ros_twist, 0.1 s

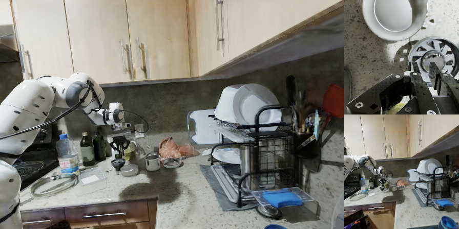R 566 397 114, 1 2 -100, -87 50 0, 20. Camera 83 -651 481, 68 73 -11, 72 -69 -7

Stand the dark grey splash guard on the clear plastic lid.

twist: {linear: {x: 0.028, y: -0.008, z: 0.000}, angular: {x: 0.00, y: 0.00, z: 0.00}}
gripper: {position: 0.020}
